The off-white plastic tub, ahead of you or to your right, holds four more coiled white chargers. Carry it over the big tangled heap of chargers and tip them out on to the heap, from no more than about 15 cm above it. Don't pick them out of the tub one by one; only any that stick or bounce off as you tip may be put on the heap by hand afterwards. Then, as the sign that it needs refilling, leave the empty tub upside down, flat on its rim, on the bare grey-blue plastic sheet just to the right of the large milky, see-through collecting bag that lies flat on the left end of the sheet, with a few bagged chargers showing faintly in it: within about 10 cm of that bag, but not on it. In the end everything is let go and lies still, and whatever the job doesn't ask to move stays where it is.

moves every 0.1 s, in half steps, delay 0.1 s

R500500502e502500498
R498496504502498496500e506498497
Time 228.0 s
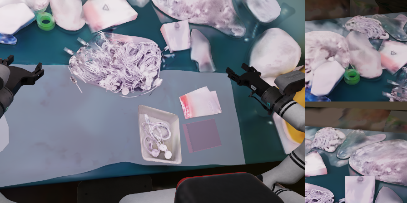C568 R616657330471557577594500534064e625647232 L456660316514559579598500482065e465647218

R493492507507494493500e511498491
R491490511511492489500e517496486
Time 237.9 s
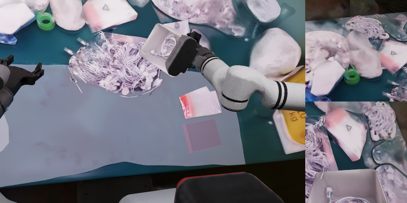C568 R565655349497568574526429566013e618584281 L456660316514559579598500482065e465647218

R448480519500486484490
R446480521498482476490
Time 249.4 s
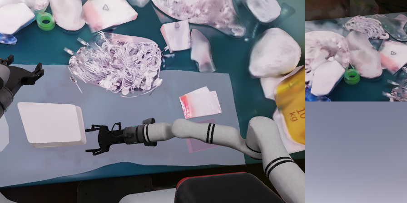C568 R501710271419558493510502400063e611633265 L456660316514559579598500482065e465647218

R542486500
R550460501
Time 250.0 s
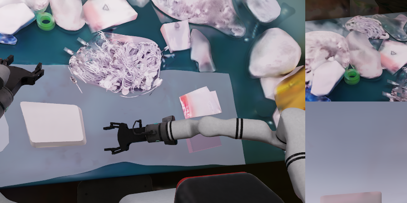C568 R515695271418557493509501400063e626620270 L456660316514559579598500482065e465647218

R512486505e512488501
R503504492e505508494
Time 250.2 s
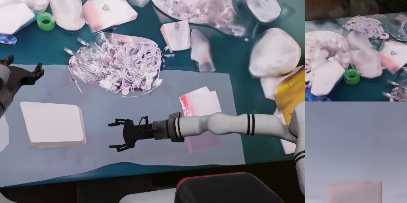C568 R517690273419558494509502400063e629614272 L456660316514559579598500482065e465647218

R501502490
R501502490
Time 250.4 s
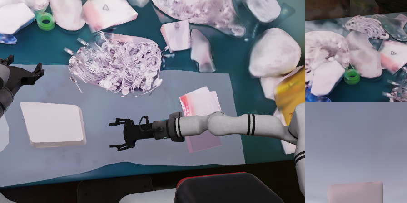C568 R517690273419558494509503400063e629615272 L456660316514559579598500482065e465647218

R501502490
R501502492
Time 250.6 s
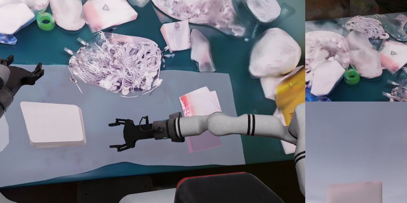C568 R517690273419558494509502400063e629615272 L456660316514559579598500482065e465647218

R501500494
hold
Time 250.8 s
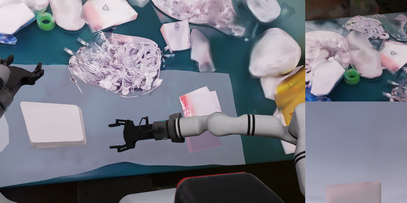C568 R517690273419558493509501400063e629615272 L456660316514559579598500482065e465647218

hold
hold
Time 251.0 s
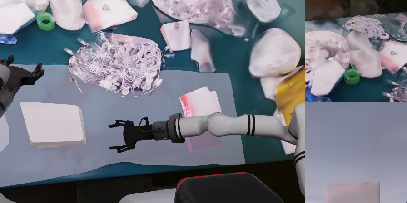C568 R517690272419558493509501400063e629615272 L456660316514559579598500482065e465647218

hold
hold
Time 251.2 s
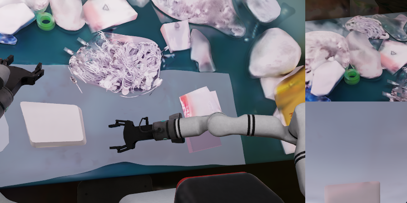C568 R517690272419558493509501400063e629615272 L456660316514559579598500482065e465647218

hold
hold
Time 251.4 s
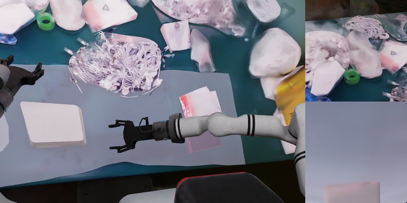C568 R517690272419558493509501400063e629615272 L456660316514559579598500482065e465647218

hold
hold
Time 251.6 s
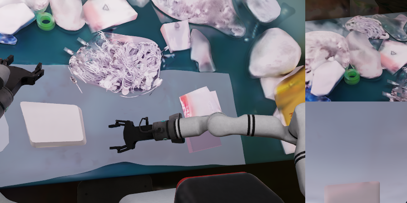C568 R517690272419558493509501400063e629615272 L456660316514559579598500482065e465647218

hold
hold
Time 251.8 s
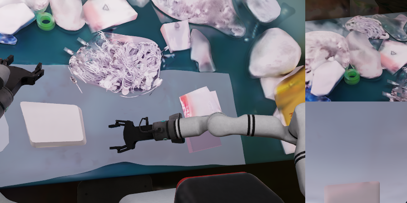C568 R517690272419558493509501400063e629615272 L456660316514559579598500482065e465647218

hold
hold
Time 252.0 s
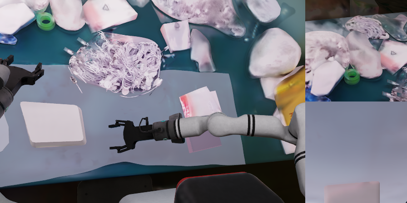C568 R517690272419558493509501400063e629615272 L456660316514559579598500482065e465647218

done
